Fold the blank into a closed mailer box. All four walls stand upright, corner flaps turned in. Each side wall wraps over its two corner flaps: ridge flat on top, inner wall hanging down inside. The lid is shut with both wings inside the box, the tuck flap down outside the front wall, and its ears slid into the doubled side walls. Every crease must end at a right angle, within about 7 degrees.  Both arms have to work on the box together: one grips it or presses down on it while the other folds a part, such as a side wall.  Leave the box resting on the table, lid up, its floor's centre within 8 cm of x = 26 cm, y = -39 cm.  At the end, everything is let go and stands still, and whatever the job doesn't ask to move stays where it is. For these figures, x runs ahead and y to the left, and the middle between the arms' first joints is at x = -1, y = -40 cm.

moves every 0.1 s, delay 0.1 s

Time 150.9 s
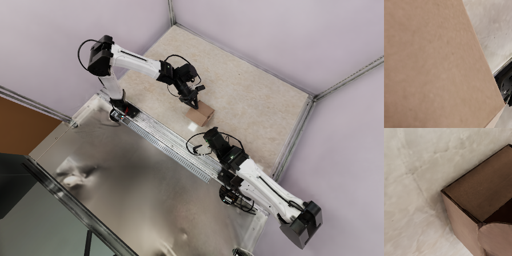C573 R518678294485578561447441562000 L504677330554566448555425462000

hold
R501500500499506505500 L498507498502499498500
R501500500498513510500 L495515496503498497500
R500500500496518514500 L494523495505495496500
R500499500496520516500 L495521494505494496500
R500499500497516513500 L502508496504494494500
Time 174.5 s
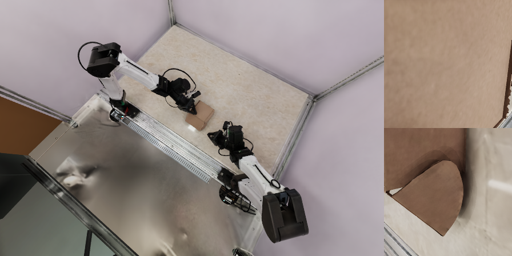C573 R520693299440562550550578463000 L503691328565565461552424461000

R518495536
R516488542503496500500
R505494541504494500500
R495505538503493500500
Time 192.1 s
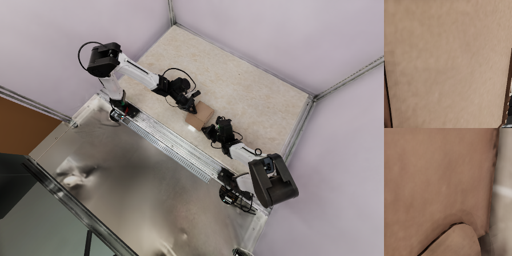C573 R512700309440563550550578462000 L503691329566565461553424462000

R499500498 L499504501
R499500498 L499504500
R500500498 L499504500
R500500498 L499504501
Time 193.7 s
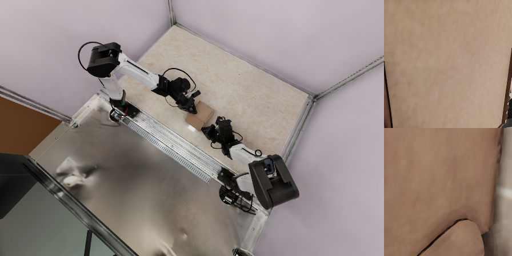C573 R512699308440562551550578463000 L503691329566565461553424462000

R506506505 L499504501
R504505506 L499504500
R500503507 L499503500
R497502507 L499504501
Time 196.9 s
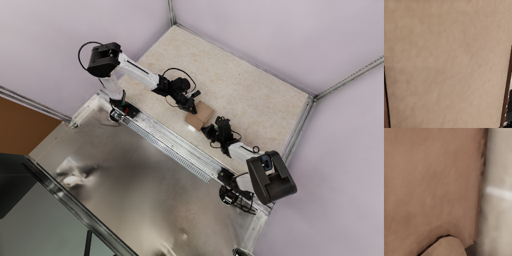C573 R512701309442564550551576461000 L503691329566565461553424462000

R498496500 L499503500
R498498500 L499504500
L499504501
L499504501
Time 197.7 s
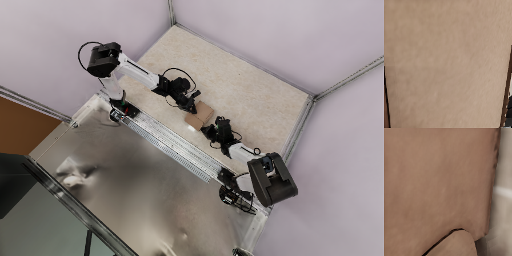C573 R511700309441563550550578462000 L503691329566565461553424462000

R498499499 L499503500
R497499498 L499504500
R498500498 L499504501
L499504501
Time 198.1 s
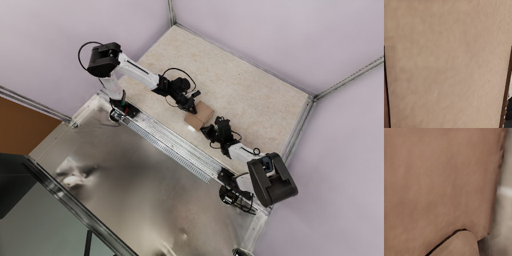C573 R510700309440562550550578463000 L503691329565565461553424462000

L499504501
R502502499 L499504501
R502502499 L499504501
R502502499 L499504501
R502502499 L499504501
R503502499 L499504501
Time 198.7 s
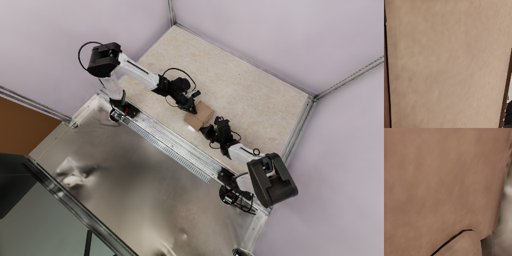C573 R510699308440562550550579463000 L503691329565565461553424462000

R503502499 L499503501
R504504499498502498500 L499504501
R504504499498502498500 L499504501
R503505499498502498500 L499504501
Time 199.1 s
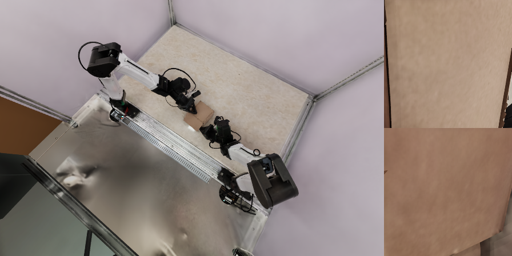C573 R509698308439561551549579464000 L503691329565565461553424462000

R503504498 L499503501
R502505498 L499504501
R502504498 L499504501
R502505497 L499504501
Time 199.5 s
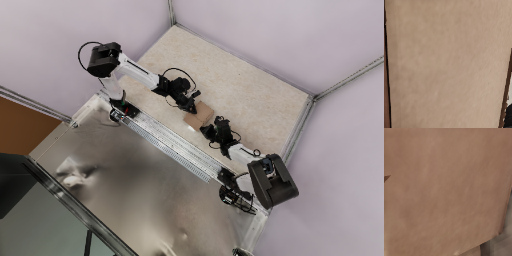C573 R510698309440561552550579464000 L503691329565565461553424462000

R501504497 L499504501
R501503498 L499504501
R500502498 L499504501
L499504501
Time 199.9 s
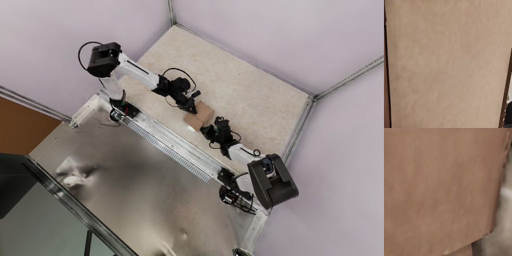C573 R510699308441563551550578462000 L503691329565565461553424462000

L499504501
L499504501
L499504501
R503498496500502500500 L499504501
R506495493500504500500 L499504501
R509493489500507500500 L499504501
R511492488500508500500 L499504501
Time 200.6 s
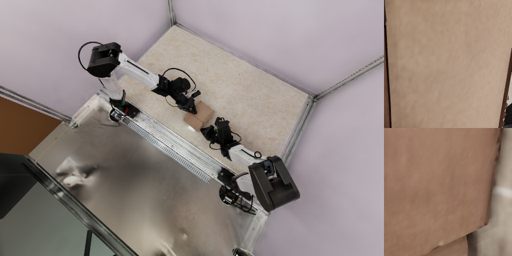C573 R511698307442562552549578462000 L503691329565565461553424462000

R514483495498508497500 L499497501
R517475502496507493500 L499490501
R520467508495507490500 L499483501
R521461512495507489500 L500476501
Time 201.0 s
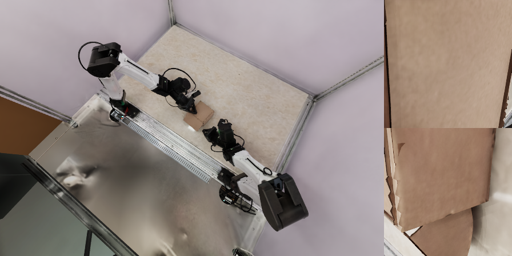C573 R513691305446563556548577459000 L503691329565565461553424462000

R517479519494507487500 L486475508502502499500
R513499526493506486500 L474475515502506498500
R508512533492505485500 L465474520501509495500
R506513526495503488500 L475474516501509493500
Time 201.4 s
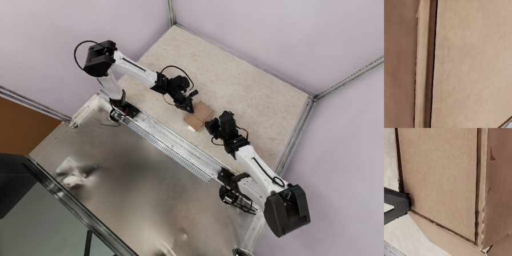C573 R516682312455569557551572453000 L497690331559570460559429462000

R504505532498503489500 L480478505501508490500
R502499538500503489500 L485482494500507488500
R501499545500504488500 L485484492500506487500
R501501534500502490500 L497477495500504485500
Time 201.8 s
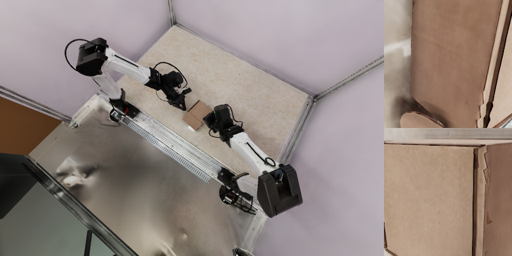C573 R516685322464575555555565447000 L486693334553573457561432460000

R503507516500501493500 L503472497501503482500
R504511505500500495500 L504472498501503480500
R503513503501499496500 L499475497501503481500
R502514502501499497500 L504473498501503482500
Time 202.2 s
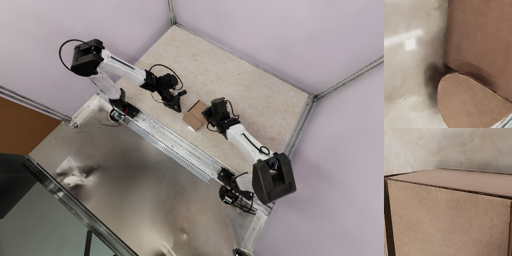C573 R516685328469577555557562446000 L479695333553572456561431461000

R502514502501499497500 L512474498501502482500
R501512503501498497500 L516476498501502482500
R500510504502498498500 L516479498501502483500
R500511504502498498500 L515480497501502484500
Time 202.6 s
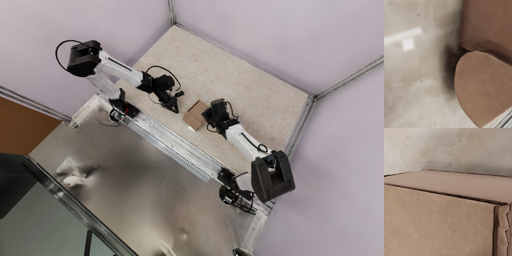C573 R517688327470578555557561445000 L476696333554571455559430461000

R501511503502499498500 L516480496501502484500
R501511504502499498500 L516482495501502485500
R501510504502499498500 L515483495501502486500
R501508504502499498500 L517482496501501486500
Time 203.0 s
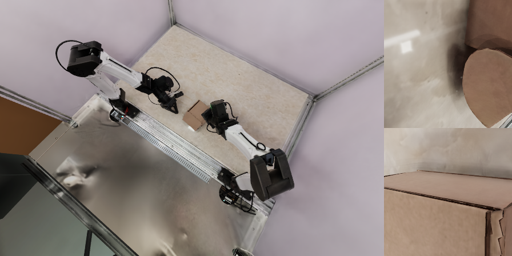C573 R517690327470578555557561445000 L475698332556570456558429460000

R501506503502499498500 L517480497501501487500
R501506503501499498500 L517479497501501487500
R501506502501499498500 L517479498501501488500
R501506502 L517479498501501488500
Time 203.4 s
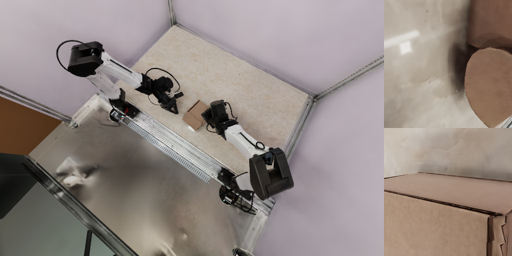C573 R516690328470577556557562446000 L475698332556569455557428460000

R502506500 L516479498501501488500
R502506498 L516480499501501488500
R502506497 L514482500501500490500
R502506496 L511484500500500492500
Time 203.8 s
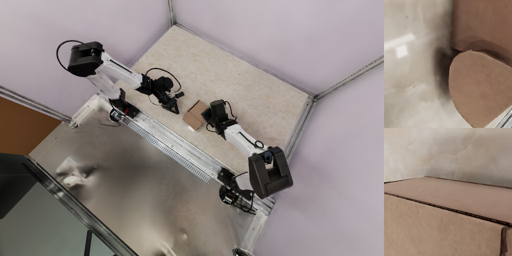C573 R516690329469576557558563448000 L477697332559567455553426459000

R502505496 L507488500500500494500
R502505496 L504492500500500497500
R502505496 L502496500
R502505496
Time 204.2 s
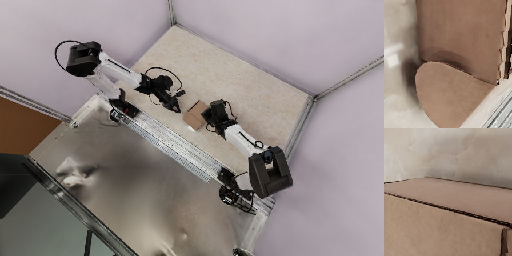C573 R516690329470576557559563448000 L480693332563563455549423459000

R502505496
R502505496
R502505496
R502505497 L504505503500501501500
R502505497 L508510505500502501500
R502505497 L512515507500503501500
R502505497 L513519508500505501500
R502505497 L515516506501504499500
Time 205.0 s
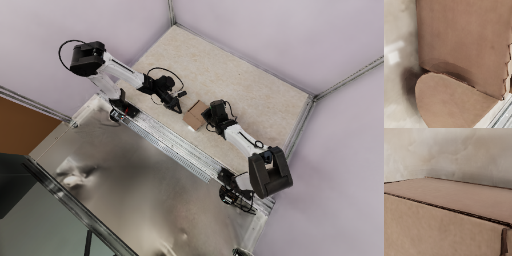C573 R516690329470576557559563448000 L481695331561564454550424459000

R502505497 L517511502501503497500
R502504497 L516507498501502496500
R502505497 L513506495501502496500
R502505497 L511505495501502497500
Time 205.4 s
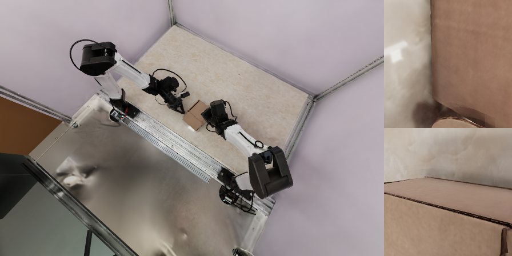C573 R516690329470576557559563448000 L485699333561565453550424459000

R502505497 L509505494
R502505497 L509504496
R502505497 L508504497
R502505497 L507504498
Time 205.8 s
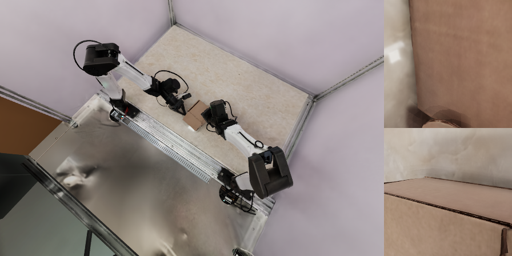C573 R516690329470576557559563448000 L487699330561563452547423458000

R502505497 L507505499
R502505497 L506505500
R502505497 L506506501
R502505497 L505505501
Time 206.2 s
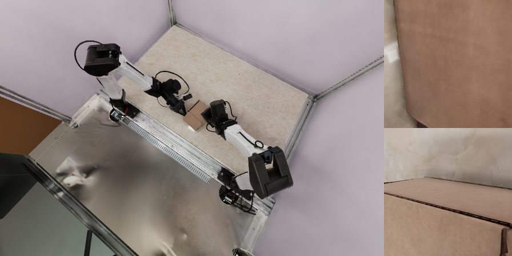C573 R516690329470576557559563448000 L488699329561563452547422458000

R502505497 L505505501
R502505497 L505504501
R502505497 L505504501
R502505497 L505504501
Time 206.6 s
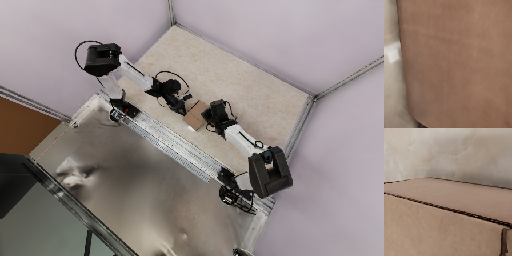C573 R516690329470576558559562448000 L488700329561563452547423458000

R502505497 L505503501
R502505496 L504500500
R502504496 L503498500
R501505496 L503498500
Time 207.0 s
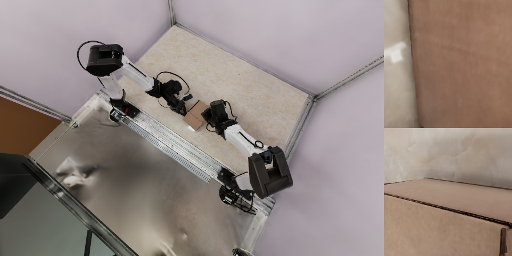C573 R516690329470576558559562448000 L489701330560564453549424457000

R501505496 L502498500
R501505496 L502497500
R501505496 L502498500
R501505496 L502498500
R501504496 L502498500
R500505496 L501498500
R500505496 L501498500
R500505496 L501498500
R500505496
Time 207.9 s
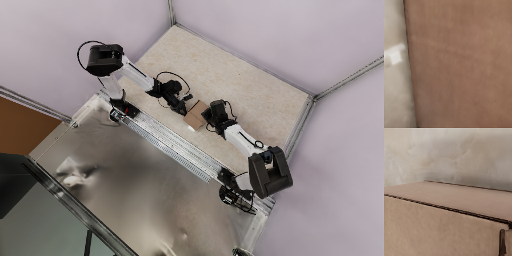C573 R517690330471576558559562448000 L489701330561564453548423457000

R500505496 L496496503500499499500
R500505495 L490494507
R500504496 L485492510500498500500
R500505495497499500500 L480490512
R500505495497499500500 L474485504504493499500
R500505495497499500500 L468486495508488501500
R500505495497499500500 L464487488512484502500
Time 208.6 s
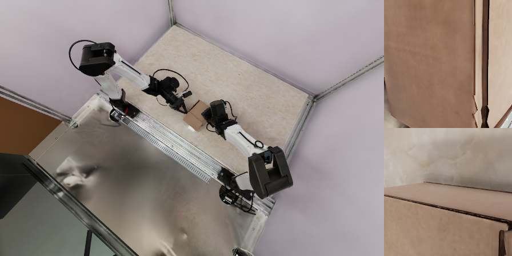C573 R517690330471576558559562448000 L488694331567560456543421457000

R500505495497499500500 L467487486514480503500
R500505495497499500500 L483504492513480506500
R500505495497499500500 L495523499511481510500
R500505495497499500500 L503537505509484513500
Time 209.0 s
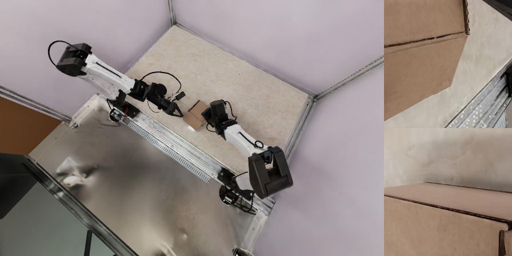C573 R517690330471576558559562448000 L484682320576556467539420454000

R500505495497499500500 L503531509507488511500
R500505495497499500500 L505518508506490507500
R500505495497499500500 L504513504505493505500
R500505495497499500500 L504514501505494505500
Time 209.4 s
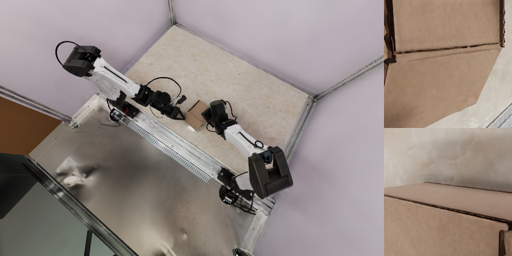C573 R517690330471576558559562448000 L487688319575562477548425454000

R500505495497499500500 L502516502505495506500
R500505495497499500500 L500516503504495505500
R500505495497499500500 L500514504504495505500
R500505495497499500500 L500514504504496505500
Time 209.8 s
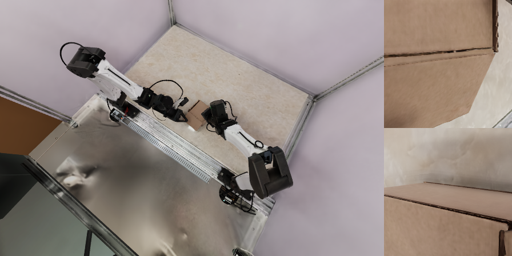C573 R517690330471576558559562448000 L490688316575562480549426454000

R500505495497499500500 L500514503504496505500
R500505495497499500500 L499513505504496505500
R500505495497499500500 L496513506504496505500
R500505495497499500500 L494513508504497505500
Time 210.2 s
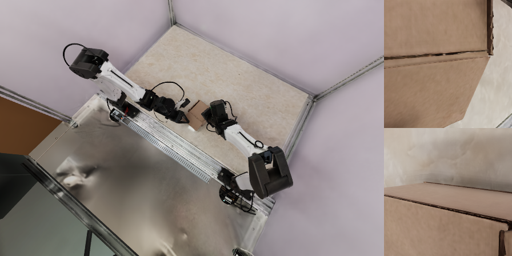C573 R517690330471576558559562448000 L493689315576563481549426454000

R500505495497499500500 L493513509504497505500
R499505495497499500500 L492513509504497505500
R500505495497499500500 L492513509504497505500
R500505495497499500500 L492513508503498505500
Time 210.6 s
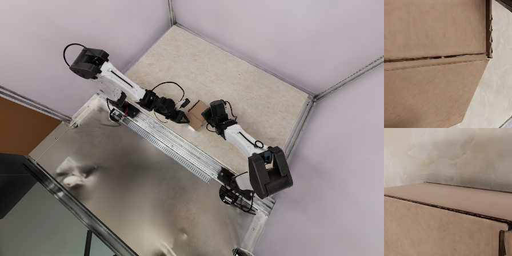C573 R517690330471576558559562448000 L493689315576562482550426454000

R500505495497499500500 L492513506502499505500
R500505495497499500500 L492512505502499505500
R499505495497499500500 L494510504501500504500
R500505495497499500500 L495507503501500503500
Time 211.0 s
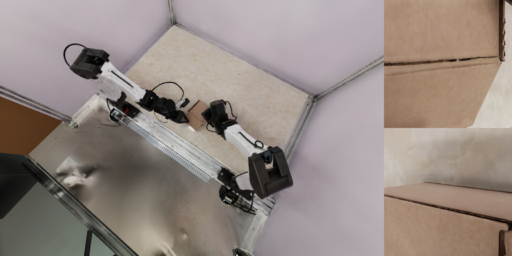C573 R517690330471576558559562448000 L492690316575565484552428453000

R500505495497499500500 L496505502
R500505495497499500500 L497504500
R500505495497499500500 L498503500
R500505495497499500500
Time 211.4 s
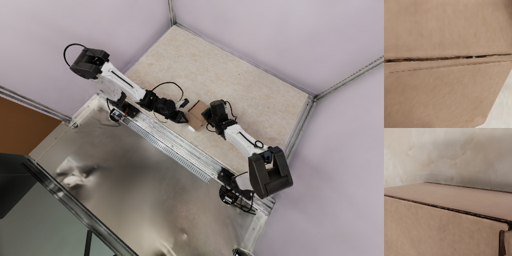C573 R517690330471576558559562448000 L491692317573566485554430453000

R500505495497499500500
R500505495497499500500
R500505495497499500500
R500505495497499500500 L502504501
R500505495497499500500 L504507504
R500505495497499500500 L506509505
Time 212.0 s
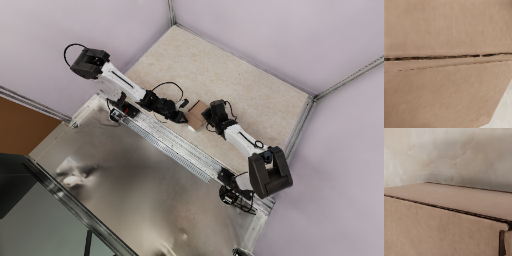C573 R517690330471576558559562448000 L491693317573567485554431453000

R500505495497499500500 L508505506
R500505495497499500500 L509500504499500497500
R500504495497499500500 L508498503500501496500
R500505495497499500500 L508498502500501496500
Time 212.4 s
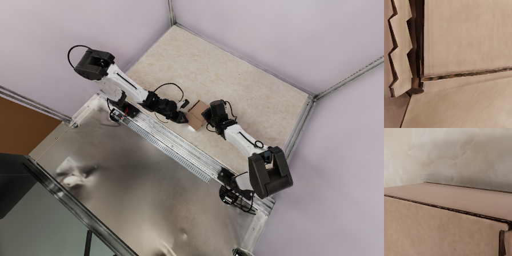C573 R517690330471576558559562448000 L491697318571569486556432453000

R500505495497499500500 L507500503500501497500
R500505495497499500500 L507500503500501497500
R500505495497499500500 L507500503500501497500
R500505495497499500500 L506498503500501497500
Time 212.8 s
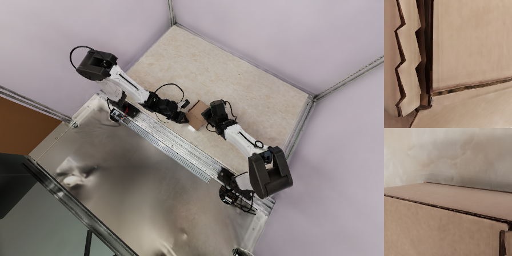C573 R517690330471576558559562448000 L492698319572568486556432453000

R500505495497499500500 L506497502500501497500
R500505495497499500500 L505495502500501497500
R500505495497499500500 L505495501500501497500
R499505495497499500500 L505495501500501497500
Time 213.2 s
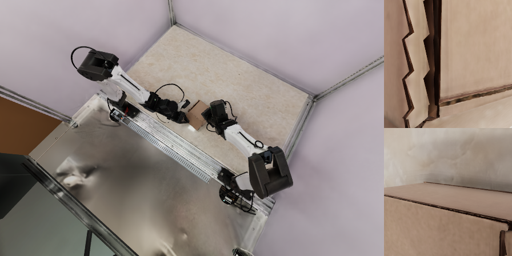C573 R517690330471576558559562448000 L492699319572568486556431454000

R500505495497499500500 L505495501500501497500
R500505495497499500500 L504496501
R500505495497499500500 L503497501
R500505495497499500500
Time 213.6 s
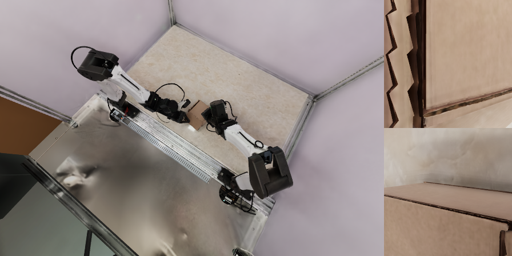C573 R517690330471576558559562448000 L493698319573567485554430453000

R500504495497499500500
R500505495497499500500
R499505495497499500500
R500505495497499500500 L501503502
R500505495497499500500 L502506503
R500505495497499500500 L504508506
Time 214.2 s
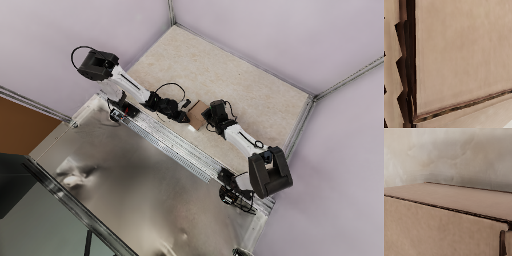C573 R517690330471576558559562448000 L494698319574566485554430453000

R500505495497499500500 L506509507
R500505495497499500500 L507505507
R500505495497499500500 L508501507
R500505495497499500500 L508497504
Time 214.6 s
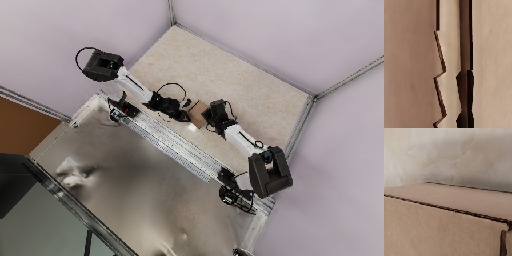C573 R517690330471576558559562448000 L494702322572567486555431453000

R500505495497499500500 L509495503
R500505495497499500500 L510494503
R500505495497499500500 L511493503
R500505495497499500500 L513491504
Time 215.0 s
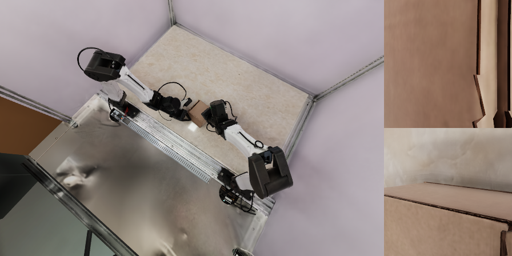C573 R517690330471576558559562448000 L495703324572568486556431453000

R500505495497499500500 L513490501
R500505495497499500500 L512489499500501497500
R500505495497499500500 L510490497
R500505495497499500500 L509491497
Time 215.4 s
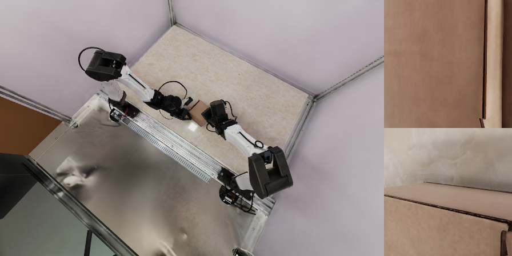C573 R517690330471576558559562448000 L496703325572568486555431453000

R500505495497499500500 L509491497
R500505495497499500500 L509491498
R500505495497499500500 L508492498
R500505495497499500500 L503496499
